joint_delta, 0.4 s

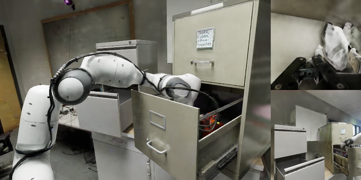R joints -20 17 -19 -93 3 84 -25, 420 -306 165, -35 26 -90, 28 95 17, 54. Camera -171 -562 602, 80 54 -24, 55 -83 -6

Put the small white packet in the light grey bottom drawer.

R501490499478512528498501
